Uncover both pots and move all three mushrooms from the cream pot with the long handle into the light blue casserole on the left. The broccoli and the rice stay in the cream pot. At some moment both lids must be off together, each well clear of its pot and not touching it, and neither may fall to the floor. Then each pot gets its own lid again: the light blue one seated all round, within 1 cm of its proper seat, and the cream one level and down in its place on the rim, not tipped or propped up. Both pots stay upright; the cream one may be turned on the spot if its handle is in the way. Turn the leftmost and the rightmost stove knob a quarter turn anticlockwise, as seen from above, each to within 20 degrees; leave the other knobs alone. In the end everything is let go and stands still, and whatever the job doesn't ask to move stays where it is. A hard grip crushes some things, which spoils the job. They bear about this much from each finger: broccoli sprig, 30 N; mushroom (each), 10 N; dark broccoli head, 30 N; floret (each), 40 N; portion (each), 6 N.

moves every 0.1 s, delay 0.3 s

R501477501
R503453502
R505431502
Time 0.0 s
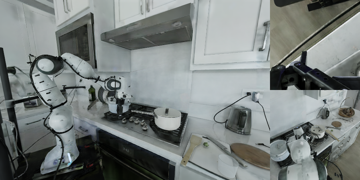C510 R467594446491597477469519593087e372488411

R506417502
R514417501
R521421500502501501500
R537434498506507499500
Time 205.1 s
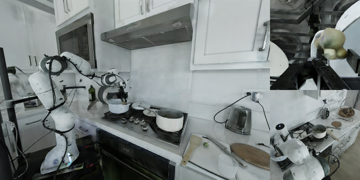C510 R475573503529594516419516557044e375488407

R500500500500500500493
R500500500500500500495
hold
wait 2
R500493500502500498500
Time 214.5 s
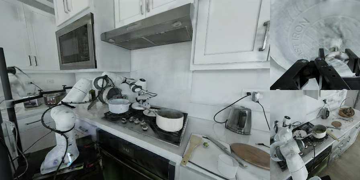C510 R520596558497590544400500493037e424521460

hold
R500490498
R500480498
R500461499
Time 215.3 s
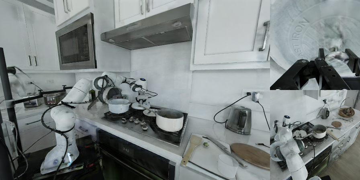C510 R519595557496591541400498495037e424521460

R489402499505496497490
R467420488505489498490
R448437479505483499490
R432454472505478499490
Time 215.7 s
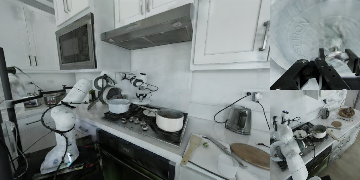C510 R519580557496592539400498494037e425520459

R419465467506475499490
R412471464506474499490
R408473462506474499490
R409473462507475499490
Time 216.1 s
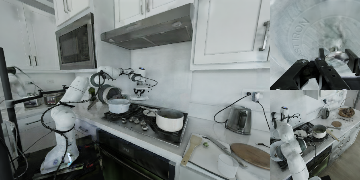C510 R508568551489592538402497480037e419511453

R410473462507475498490
R412473462507475498490
R413473462507475497490
R415475463507475497490
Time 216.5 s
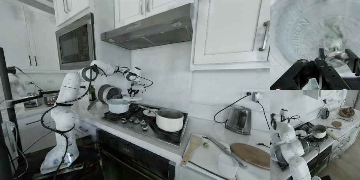C510 R487568541479591534409495459037e408500442

R417478464507475497490
R435486473507481497490
R452494481507487497490
R470493490507492497490
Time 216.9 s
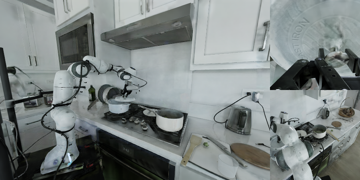C510 R467568531471591529420494440037e398493432

R481492495507495497490
R486490499506496497490
R486489500506496498490
R487489501505497498490
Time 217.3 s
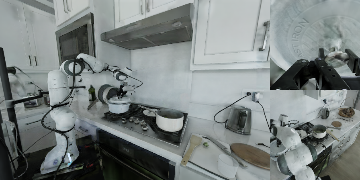C510 R458569526469591528426495433037e393490426

R487488501505497498490
R488488502505497498490
R492486503505498498490
R497485504505499498490
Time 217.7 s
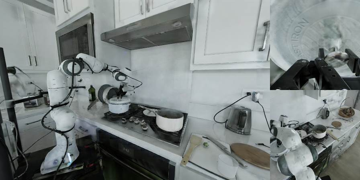C510 R457569526469591528427496432037e391490425

R501487503504500499490
R503492502
R504497501
R504502501
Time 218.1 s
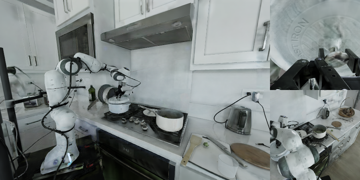C510 R454567526469590531428499431037e389489423

R503503501
R502503502
R502502503
R502502503
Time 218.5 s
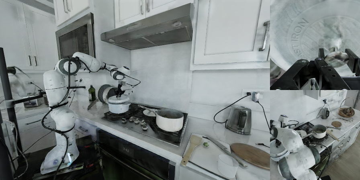C510 R454565526470590532428500431037e389489422

R502501503
R502500502
R502499502
R502498502
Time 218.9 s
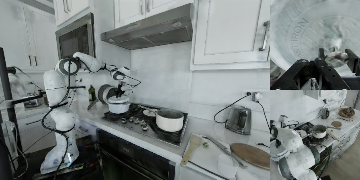C510 R454566526469590532428500431037e389489422

R501498502
R500498501
hold
hold
